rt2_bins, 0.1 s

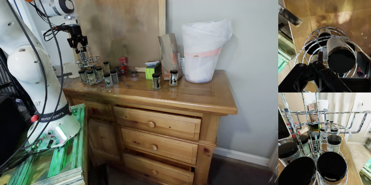R 136 487 224, 0 1 -100, 77 64 0, 61. Camera 208 -588 357, 25 85 -45, 94 -33 -10

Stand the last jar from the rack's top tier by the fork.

0 128 128 128 128 128 128 76
